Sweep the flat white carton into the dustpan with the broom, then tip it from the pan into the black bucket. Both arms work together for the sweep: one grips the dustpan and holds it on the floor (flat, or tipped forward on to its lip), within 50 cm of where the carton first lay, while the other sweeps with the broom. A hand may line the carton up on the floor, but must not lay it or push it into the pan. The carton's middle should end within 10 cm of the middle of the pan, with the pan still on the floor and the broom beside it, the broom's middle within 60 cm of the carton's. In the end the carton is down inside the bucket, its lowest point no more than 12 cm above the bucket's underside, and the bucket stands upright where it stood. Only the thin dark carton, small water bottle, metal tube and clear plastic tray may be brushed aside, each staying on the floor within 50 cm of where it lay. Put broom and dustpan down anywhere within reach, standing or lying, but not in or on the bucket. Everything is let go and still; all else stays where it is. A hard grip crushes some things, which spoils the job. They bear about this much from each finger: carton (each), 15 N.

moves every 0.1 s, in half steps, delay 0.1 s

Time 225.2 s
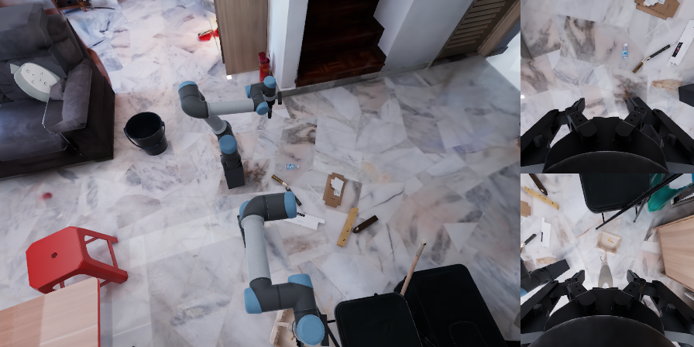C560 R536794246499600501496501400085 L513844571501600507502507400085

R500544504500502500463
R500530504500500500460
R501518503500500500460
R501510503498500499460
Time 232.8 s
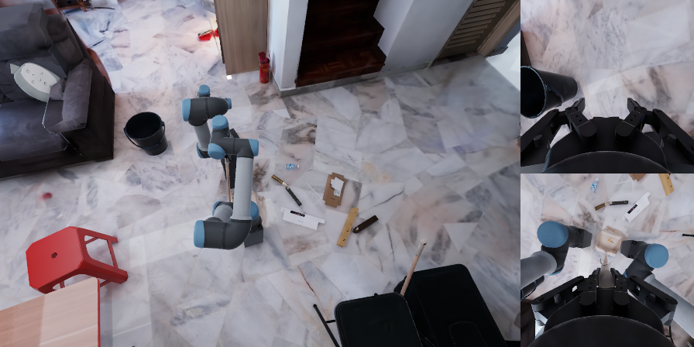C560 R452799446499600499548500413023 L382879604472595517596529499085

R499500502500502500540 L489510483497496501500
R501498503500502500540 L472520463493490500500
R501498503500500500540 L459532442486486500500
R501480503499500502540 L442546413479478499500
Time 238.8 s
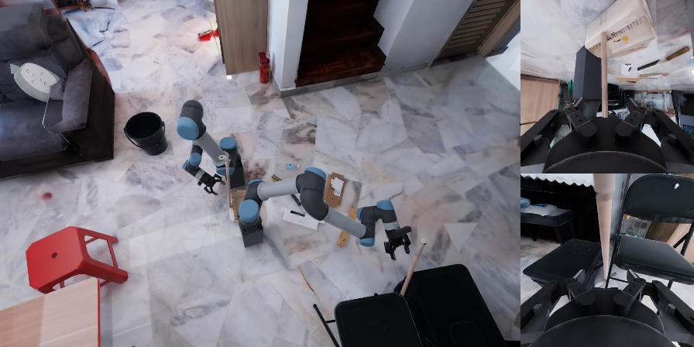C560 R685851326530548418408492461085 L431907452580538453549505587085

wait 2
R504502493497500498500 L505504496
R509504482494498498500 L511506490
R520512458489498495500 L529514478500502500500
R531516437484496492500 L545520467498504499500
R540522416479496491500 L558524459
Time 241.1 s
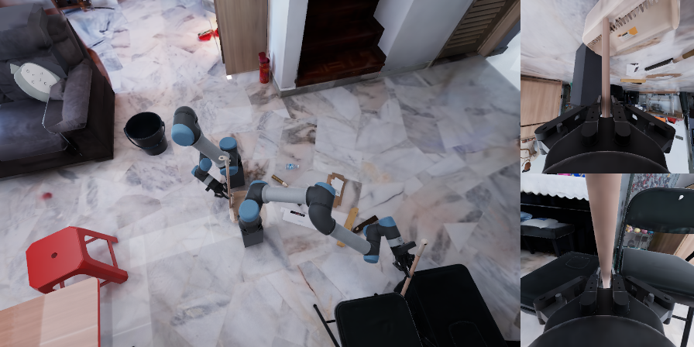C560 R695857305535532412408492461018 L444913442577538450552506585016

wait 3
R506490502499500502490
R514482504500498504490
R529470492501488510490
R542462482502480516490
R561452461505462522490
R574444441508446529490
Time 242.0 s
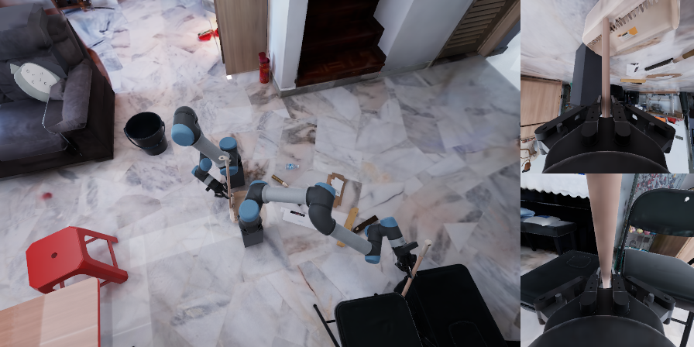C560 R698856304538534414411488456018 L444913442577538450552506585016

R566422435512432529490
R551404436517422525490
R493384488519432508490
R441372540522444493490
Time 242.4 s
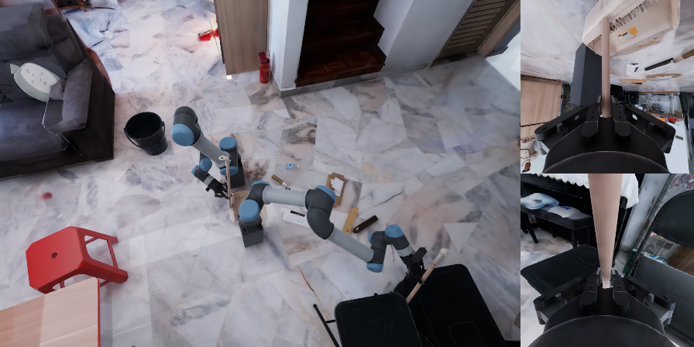C560 R706849296555545430429481432018 L444913442577538450552506585016

R414374604520454487490
R405378650518460488490
R409394684511466490490
R415410705507472493490
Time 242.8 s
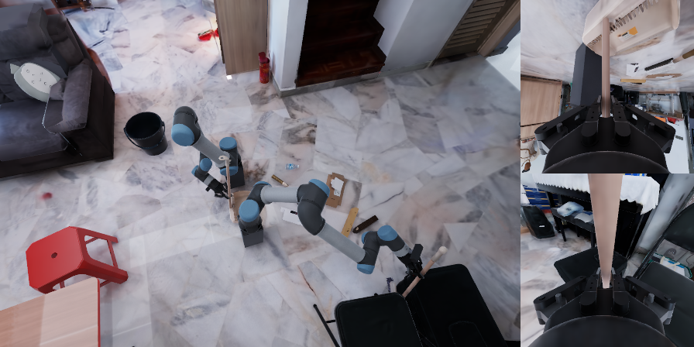C560 R697837308569548446443490418018 L444913442577538450552506585016

R407424714503470495490
R399434715502466497490
R373444666499448497490
R351450616499430497490
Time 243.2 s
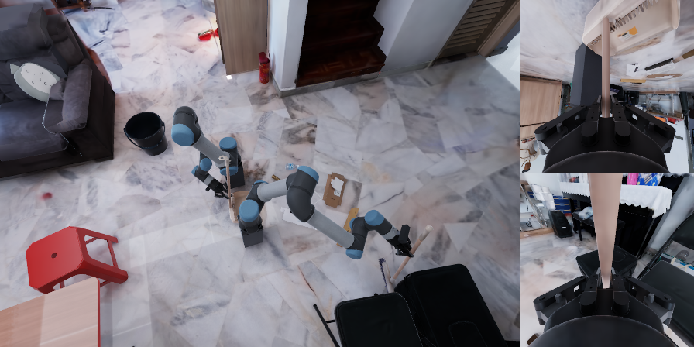C560 R686830333576549457454493411018 L444913442577538450552506585016

R339458546499414497490
R331464493499404497490
R330468450500400496490
R329472425499398494490
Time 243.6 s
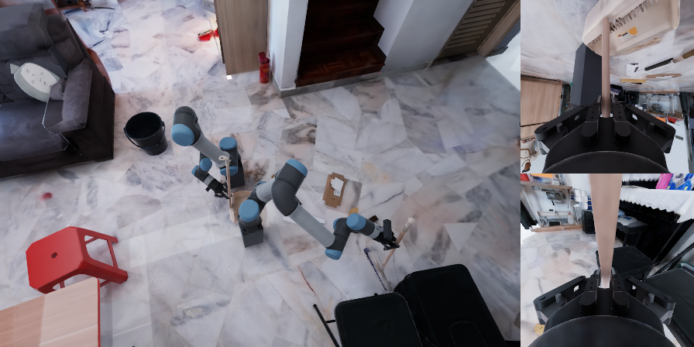C560 R667827337586550487489493401018 L444913442577538450552506585016

R339472417500406493490
R348472418500412493490
R364472426500424493490
R379474436502432494490
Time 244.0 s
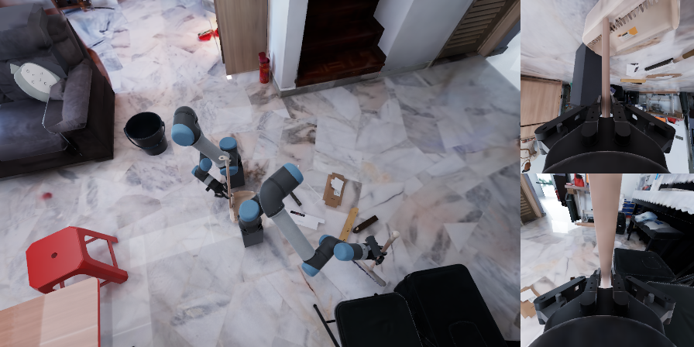C560 R648827327584550522529494404018 L444913442577538450552506585016

R393474445502442494490
R402474453502446494490
R406476458502450494490
R407476464499450494490
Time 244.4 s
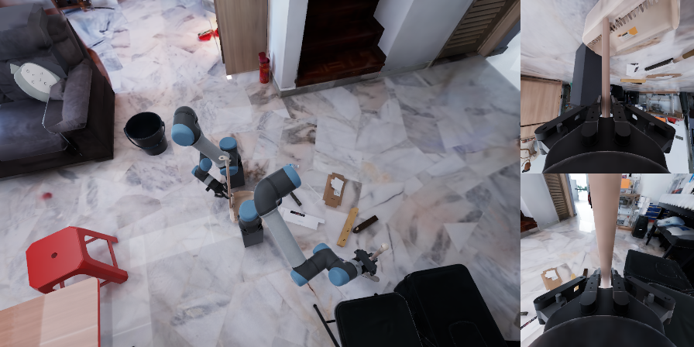C560 R635826320576549543551494414018 L444913442577538450552506585016

R400478464499448494490
R392480464500446496490
R370484461500436496490
R350486460501426498490
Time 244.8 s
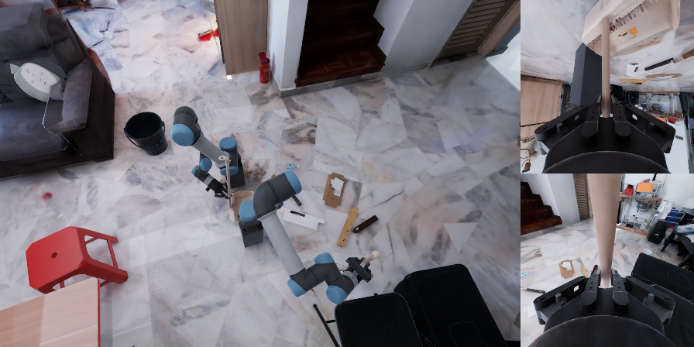C560 R623825315565548558569494428018 L444913442577538450552506585016

R331486460501416498490
R316486460502408497490
R333488471502410497490
R353490481502416497490
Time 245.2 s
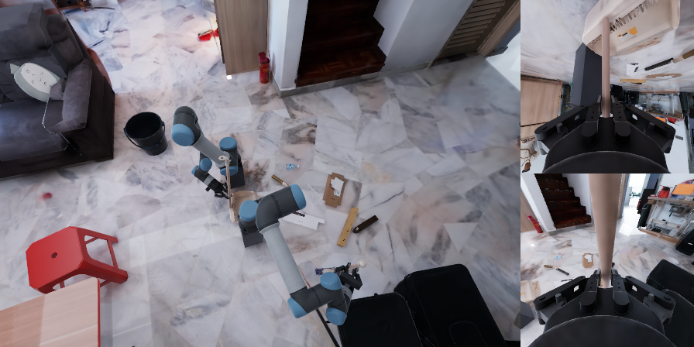C560 R603825310542549577589494456018 L444913442577538450552506585016

R405492500502434497490
R449496517504450498490
R478498519501468498490
R495498518501480498490
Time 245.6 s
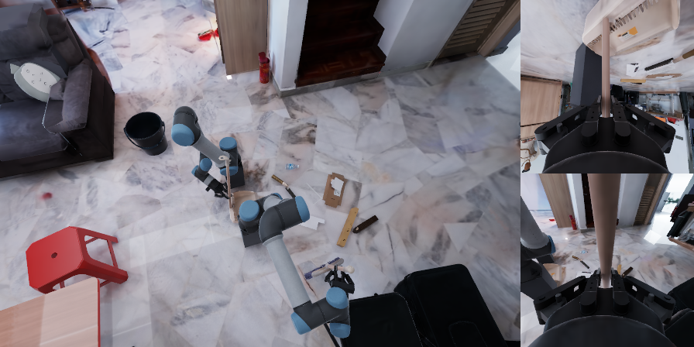C560 R592825310520547586598493480018 L444913442577538450552506585016

R501498513500490500490
R502496508
R501496506
R502494504
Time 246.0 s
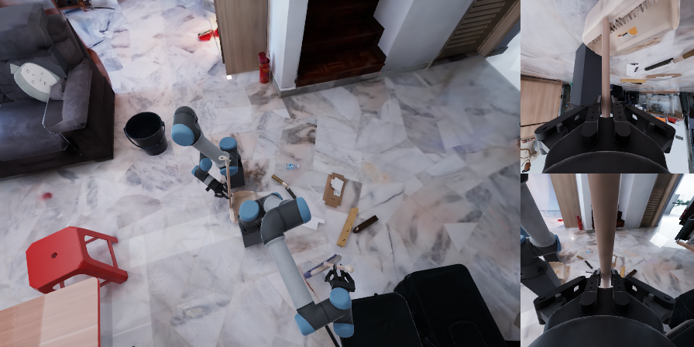C560 R592825311517547587598493484018 L444913442577538450552506585016

R502496504
R501496503
hold
hold
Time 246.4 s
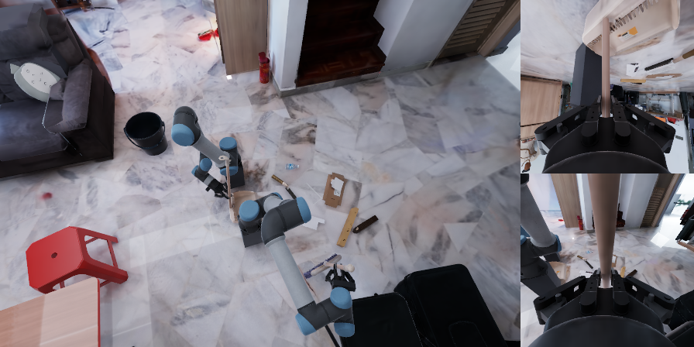C560 R592825311516547587599493485018 L444913442577538450552506585016

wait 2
R505502508500496500490
R512504515501494498490
R526512533503484499490
R539520549504478498490
R556530572506466499490
R569538588506458499490
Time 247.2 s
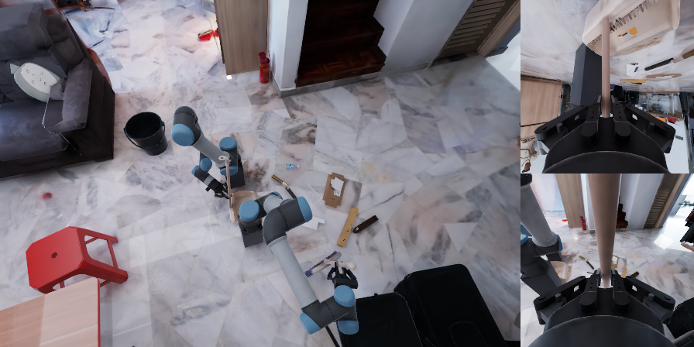C560 R596826316511546588599493492018 L444913442577538450552506585016

R581544603508452498490
R587548611508448498490
R591550616508446498490
R592552619508446498490
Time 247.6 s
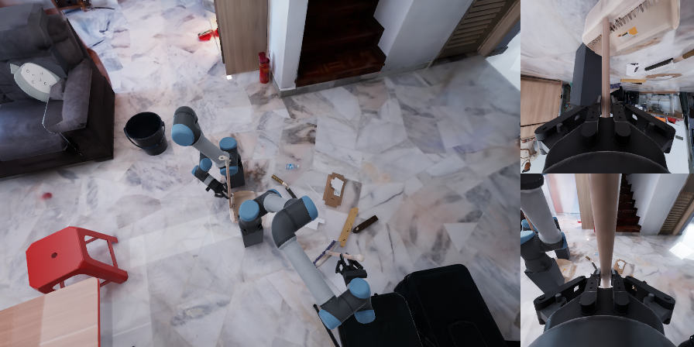C560 R605831328493544590599492512018 L444913442577538450552506585016

R594552620508444498490
R593552622510444499490
R591558621510444499490
R589562620510444499490
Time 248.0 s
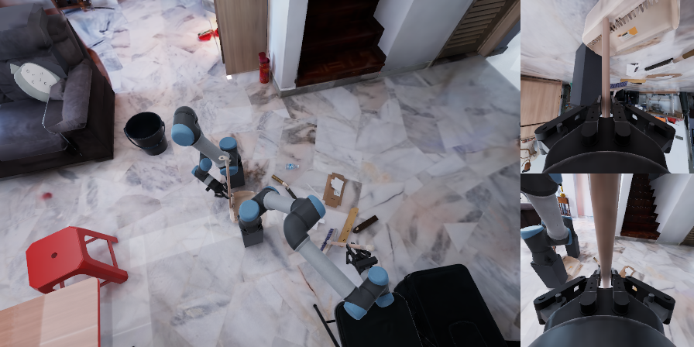C560 R617837343473541587594491534018 L444913442577538450552506585016

R560582606507454500490
R534600591506462499490
R475586575504476500490
R429568561503486499490
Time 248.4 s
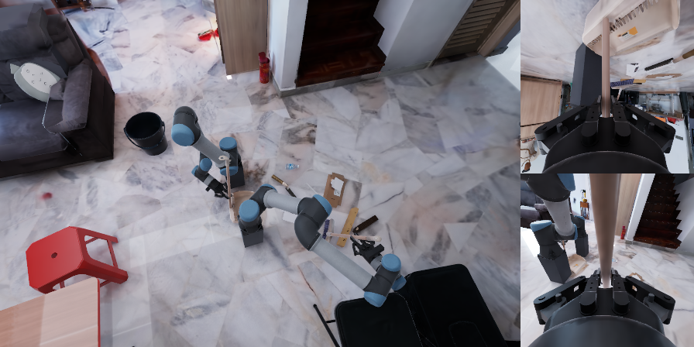C560 R623846355457539582586489550018 L444913442577538450552506585016

R389544554503492499490
R364524552
R350512551
R344508549
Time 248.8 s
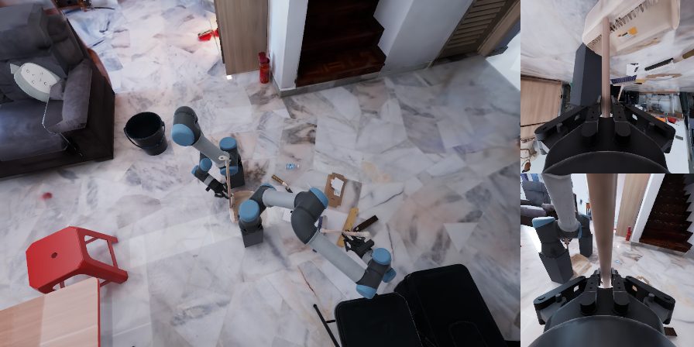C560 R610851362454538580584489553018 L444913442577538450552506585016

R348504559500496500490
R354504570500492500490
R362502584500486500490
R367502595500480500490
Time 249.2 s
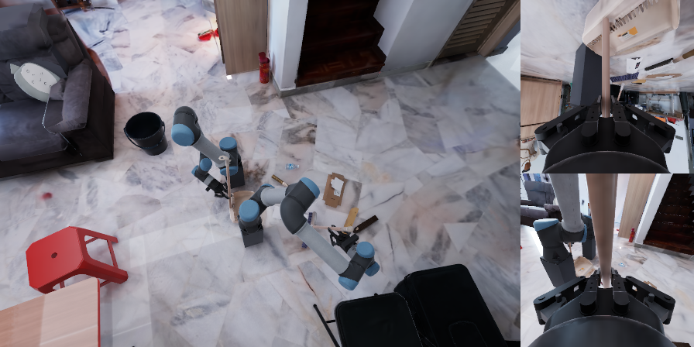C560 R593851369452538579583489555018 L444913442577538450552506585016

R373502604499476502490
R376504610501472503490
R378506614501468506490
R380508615502466508490
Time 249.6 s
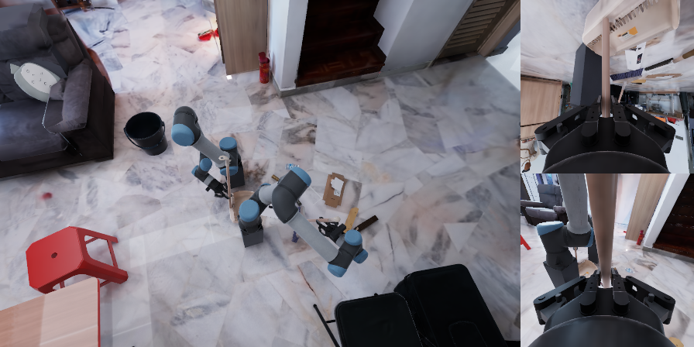C560 R578851382444537574577490563018 L444913442577538450552506585016

R379510613501466510490
R381510611501466510490
R388510599501470510490
R396510587501472510490
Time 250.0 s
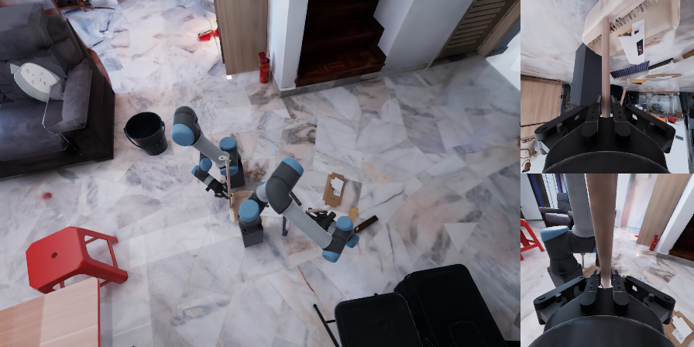C560 R564852395433534566568492573018 L444913442577538450552506585016

R416508567500478507490
R433506552500484504490
R455504533501490503490
R471504519499494502490
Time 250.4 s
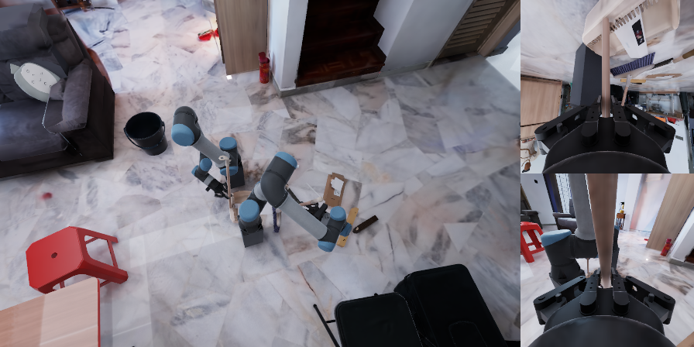C560 R554853403426532560561494579018 L444913442577538450552506585016

R483502511
R491502506
R493502503
R496502502
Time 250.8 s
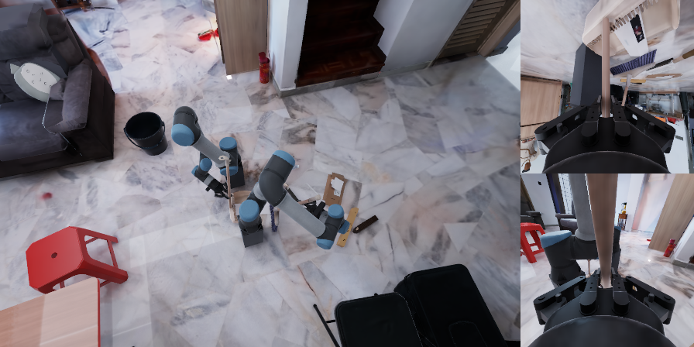C560 R552853404425532559560494580018 L444913442577538450552506585016

hold
hold
hold
hold
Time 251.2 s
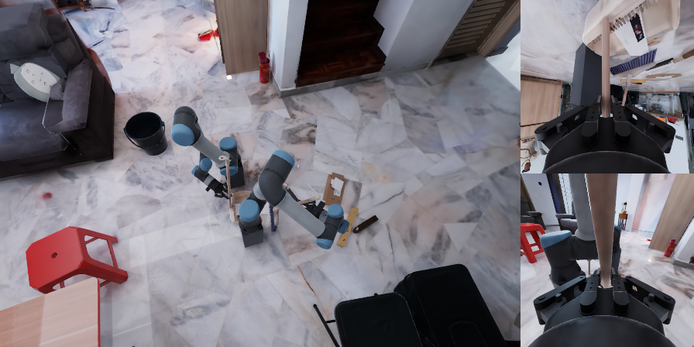C560 R552853405425532558560495580018 L444913442577538450552506585016

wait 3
R508490503
R516478505499500497490
R535450513498502496490
R554426520494504494490
R574404493493514493490 L490492501499500497490
R589388462491522492490 L479486503
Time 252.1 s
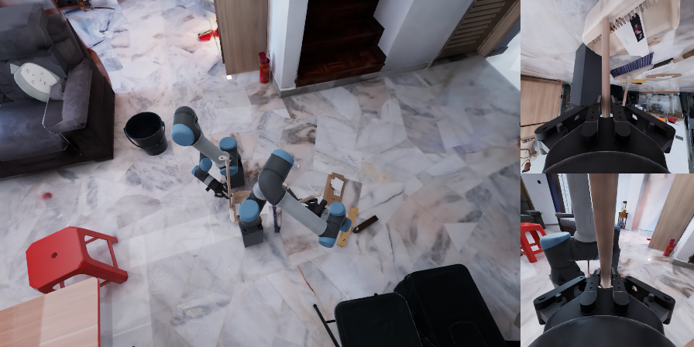C560 R556848406426534558561495579018 L444913442577538450552506585016

R584404407493534493490 L448468507501500491490
R577422359494544494490 L420450510502500489490
R565448323498550496490 L377434513501500487490
R554468299499554497490 L344420513503500485490
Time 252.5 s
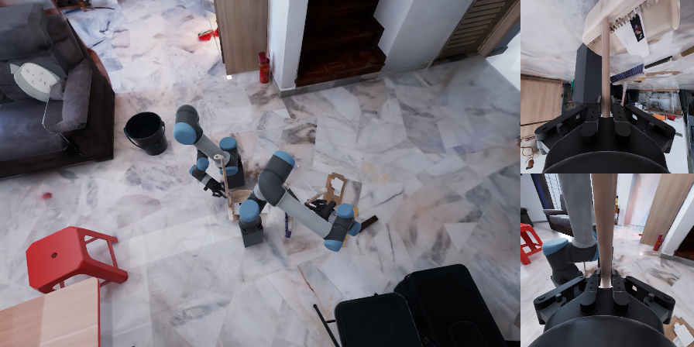C560 R566837394436539567571495570018 L438909442579536450553504585016

R547480285501554498490 L313418510503504488490
R543488280501556498490 L291420506501506491490
R540492276501556498490 L278426501502508494490
R539494275501556498490 L271432497499510497490
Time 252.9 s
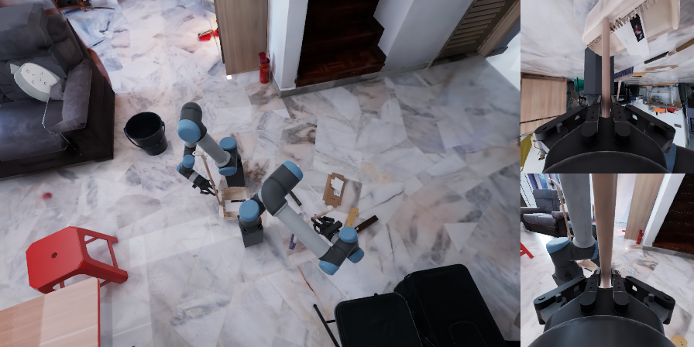C560 R572834369453539579585495553018 L415900443580532449554500584016

R537494274503556499490 L267434495501512498490
R537494274503556499490 L266438494500514500490
R540496273503556499490 L266436504500518500490
R541496274503556499490 L267436514500522500490
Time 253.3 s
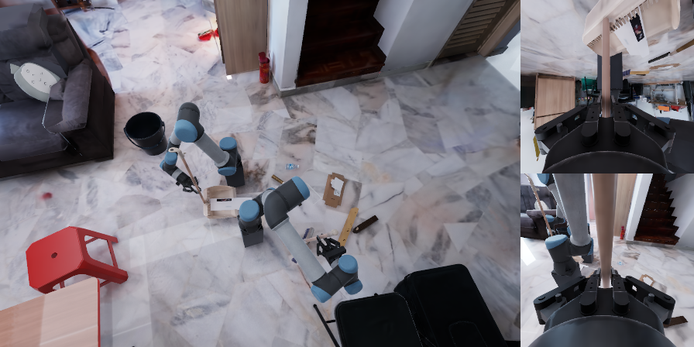C560 R577833342473539588595494532018 L387893443577532445558500582016

R549500274503558499490 L272430536501532498490
R556504277503560499490 L278426556501542498490
R572512282504566498490 L295422589499556497490
R586520286504570498490 L309420615498566499490
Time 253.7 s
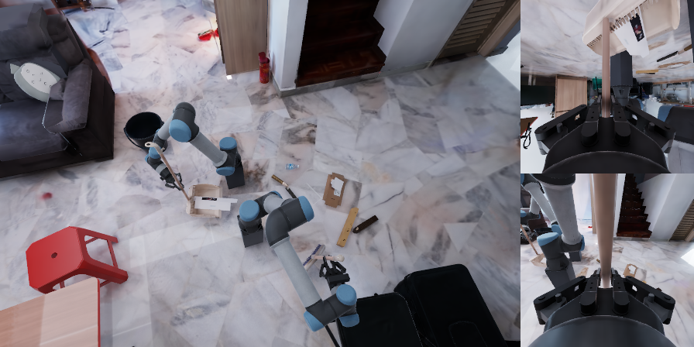C560 R584833316495539592599493509018 L360884447569532435569500573016

R612532305507574497490 L334418643498578499490
R633544324507578497490 L353416664500586500490
R659558358508578495490 L375416679500590500490
R678570387509580497490 L392418689500594500490
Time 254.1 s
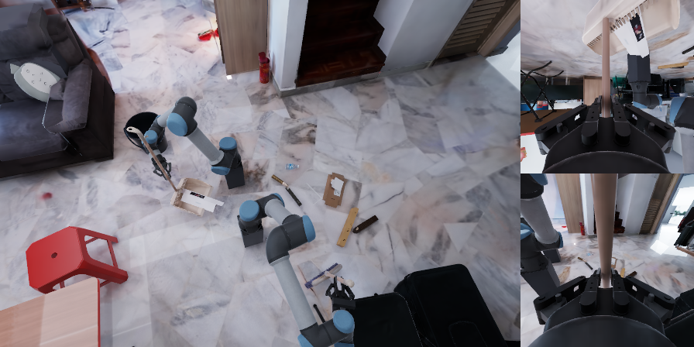C560 R598837294523537590597492478018 L340875464544532416588500547016

R681578412510574495490 L409420691500596500490
R679580430510568495490 L420420694500596500490
R652578449508552495490 L434420691500596500490
R627574463507538497490 L443420687500596500490
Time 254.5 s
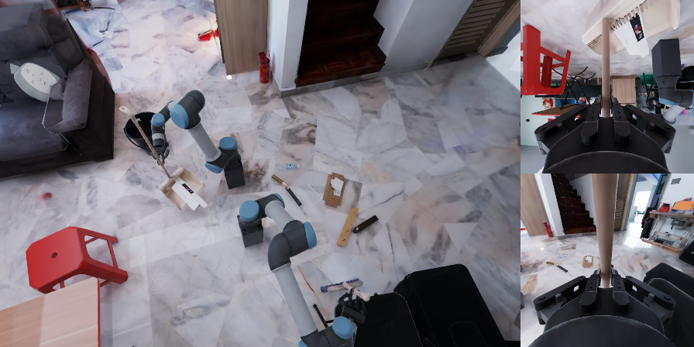C560 R620846284550534580586492450018 L329866487508532406600500509016

R594566473504524498490 L455420683500596500490
R569558482503514499490 L465420680500598500490
R545544489503508499490 L478420674501598498490
R528532494 L488418669501598498490
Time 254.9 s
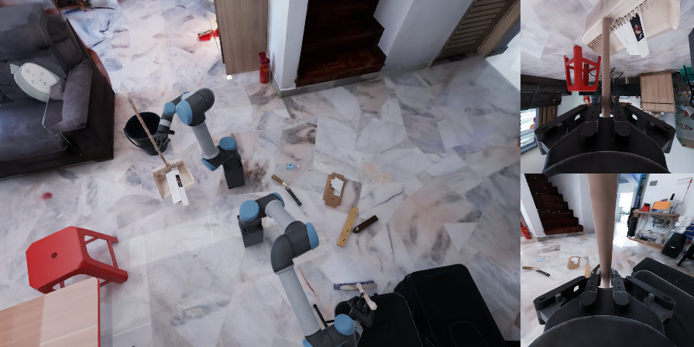C560 R631853281558533575581491442018 L324856509471532410595500469016

R515522495 L503418664503598499490
R508514498 L514416659503596499490
R504510498 L529416654502596501490
R503508499 L539414649502596501490
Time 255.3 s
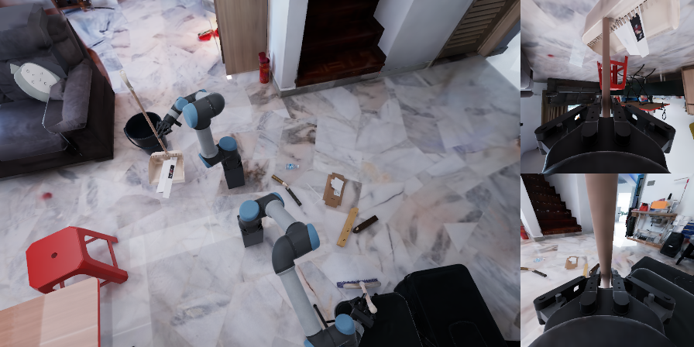C560 R632855280558532574580492441018 L324847528438534430575500434016

R501504498 L551414645503596502490
L559412641504596500490
L562414636504596500490
L564414632504594500490
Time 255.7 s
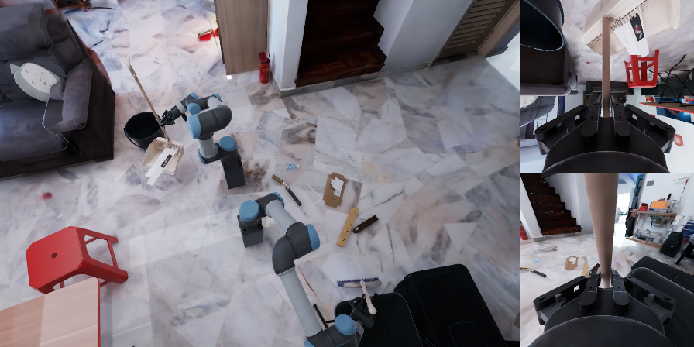C560 R633856280558532575580492441018 L330837546415535460543501410016

L560422620502586501490
L555428607502578501490
L545442584502560501490
L537456564502548501490
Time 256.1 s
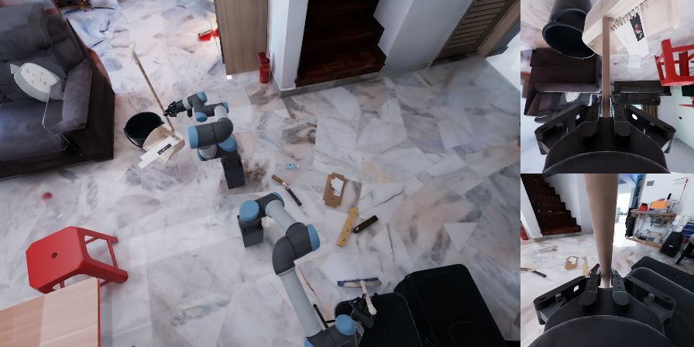C560 R633856280558532575580492441018 L337828560407536492509503400016

L525470542502530501490
L515482524502518501490
L508490513500510500490
L503496507
